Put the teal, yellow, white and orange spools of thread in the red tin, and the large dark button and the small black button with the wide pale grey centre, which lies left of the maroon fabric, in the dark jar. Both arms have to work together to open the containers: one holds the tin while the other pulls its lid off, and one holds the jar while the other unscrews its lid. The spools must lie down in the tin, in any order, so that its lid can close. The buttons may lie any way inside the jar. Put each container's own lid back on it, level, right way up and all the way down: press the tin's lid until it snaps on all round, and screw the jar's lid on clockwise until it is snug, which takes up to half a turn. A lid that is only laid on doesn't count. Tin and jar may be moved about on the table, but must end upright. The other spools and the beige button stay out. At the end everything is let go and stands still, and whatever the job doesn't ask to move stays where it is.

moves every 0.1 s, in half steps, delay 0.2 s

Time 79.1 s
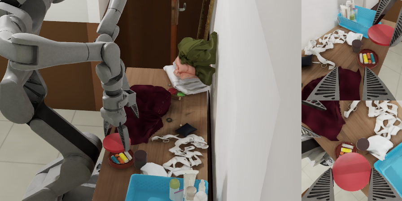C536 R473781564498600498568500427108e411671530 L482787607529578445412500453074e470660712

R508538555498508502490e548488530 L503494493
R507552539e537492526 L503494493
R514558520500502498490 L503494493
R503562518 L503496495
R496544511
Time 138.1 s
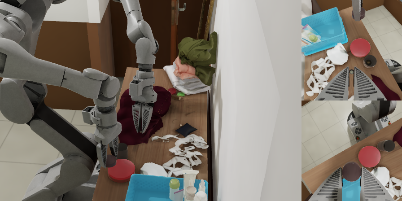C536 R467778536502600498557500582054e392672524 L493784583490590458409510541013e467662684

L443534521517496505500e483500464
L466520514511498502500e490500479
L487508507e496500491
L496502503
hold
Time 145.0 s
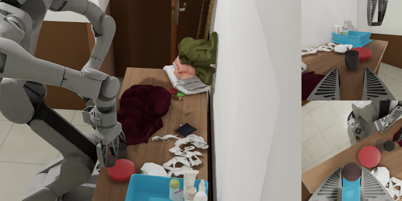C536 R467778536502600498557500582054e392672524 L468810591545535418412501452074e456732724

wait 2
L512510477
L523520459
L513520469
L509512472
L515508471
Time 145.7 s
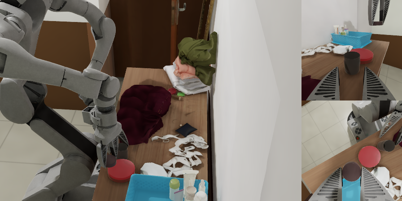C536 R467778536502600498557500582054e392672524 L471811586545533417412501453074e456733720

L515506471
L509508482
L504508489
L502508491
L503508493
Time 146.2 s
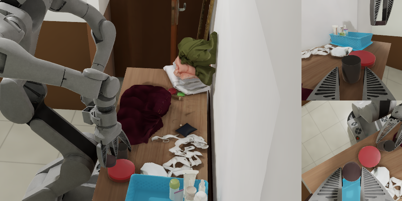C536 R467778536502600498557500582054e392672524 L474811580545533417412501452074e456734715

L502508498
L500508500502500502466
L498508502502500502466
L500508502502500502485
L500508502502500502486
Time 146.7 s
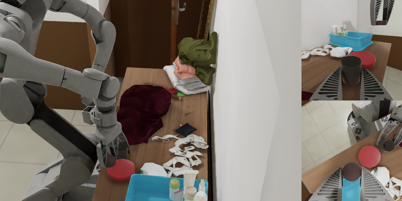C536 R467778536502600498557500582054e392672524 L475811579545533417412501453055e456734714

L500508502502500502486
L498508502
L498492502
L500476502
L505478503
L507490503
L507498503
L505500503
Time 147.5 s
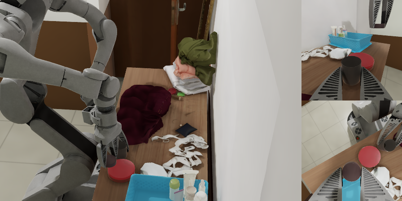C536 R467778536502600498557500582054e392672524 L474808578544534417412500453055e457732715

L505500503
hold
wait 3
R506500529
R511500559
R513500571
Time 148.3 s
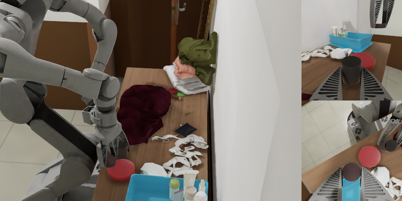C536 R467778536502600498557500582054e392672524 L474808579545534417412500453055e457732715

R511502569
R509502572
R509502570
R509504570
R509506572
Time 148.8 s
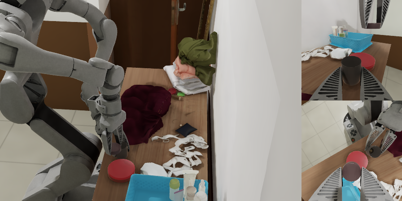C536 R471778555503600498557500582054e398668526 L474808579545534417412500453055e457732715

R509508570
R509518568
R509528568
R506530566
R500546543
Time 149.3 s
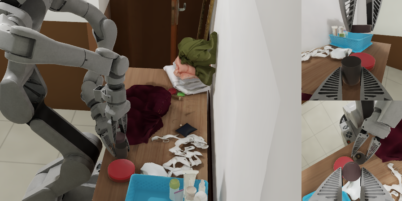C536 R475780572503600498557500582054e408665530 L474808579545534417412500453055e457732715

R497558519
R497554507
R499544504
R499532504
R500526502
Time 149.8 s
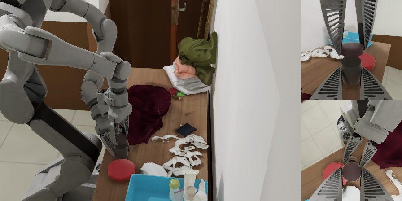C536 R475791580502600498557500582054e415668533 L474808579545534417412500453055e457732715

R502524500
R502520498
R502516498
R502514500
R500514500
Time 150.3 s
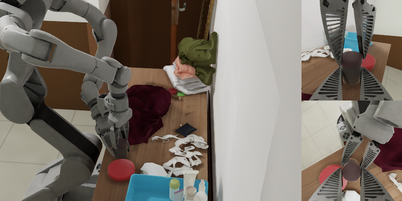C536 R475796580502600498557500582054e417670534 L474808579545534417412500453055e457732715

R500510500
R500510500
R500514500
R500512500
R500506500
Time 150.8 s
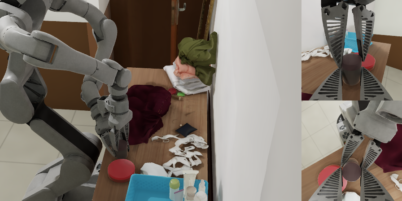C536 R475799580502600498557500582054e418671534 L474809579545534417412500453055e457732715

hold
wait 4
R500500500500516500490
R500504500500532500490
R500506500500540500490
R498506498500540500490
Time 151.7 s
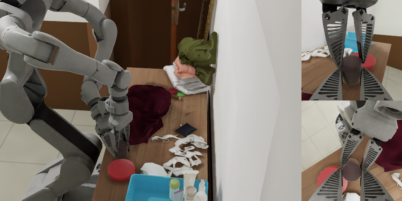C536 R475800580502600498563500578054e418672534 L475809579545534417412500452055e457732715

R497504496500540500490 L500496498
R499502496500540500490 L499496496
R499502496500540500490 L500496498
R497502496500540500490e495522495 L500496498
R497504496498538500490e497524494 L500496498
